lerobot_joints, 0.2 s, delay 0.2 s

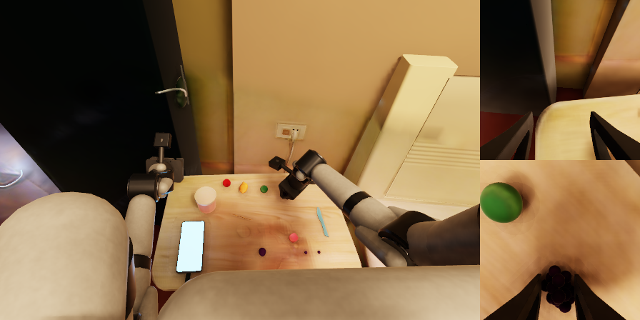R joints -15 9 -24 -73 -21 54 -41, 551 -114 15, 19 22 -96, 69 -72 -3, 28. L joints 12 14 7 -113 6 43 -10, 586 262 136, 81 -6 -58, -7 -100 0, 49. Torso joints 640. Base. Camera 62 61 702, 69 -2 -72, -2 -100 0
{"right_j1.pos": -15.0, "right_j2.pos": 9.4, "right_j3.pos": -24.5, "right_j4.pos": -72.7, "right_j5.pos": -20.9, "right_j6.pos": 53.8, "right_j7.pos": -40.8, "right_grip.pos": 31, "left_j1.pos": 12.0, "left_j2.pos": 14.3, "left_j3.pos": 6.7, "left_j4.pos": -112.6, "left_j5.pos": 5.8, "left_j6.pos": 42.7, "left_j7.pos": -10.5, "left_grip.pos": 55, "t1.pos": 640.0, "forward.pos": 0.0, "left.pos": 0.0, "turn_left.pos": 0.0}

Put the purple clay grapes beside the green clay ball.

{"right_j1.pos": -15.4, "right_j2.pos": 8.5, "right_j3.pos": -23.8, "right_j4.pos": -71.5, "right_j5.pos": -21.4, "right_j6.pos": 52.9, "right_j7.pos": -40.1, "right_grip.pos": 24, "left_j1.pos": 12.0, "left_j2.pos": 14.3, "left_j3.pos": 6.7, "left_j4.pos": -112.6, "left_j5.pos": 5.8, "left_j6.pos": 42.7, "left_j7.pos": -10.5, "left_grip.pos": 56, "t1.pos": 640.0, "forward.pos": -0.3, "left.pos": 0.1, "turn_left.pos": 0.0}
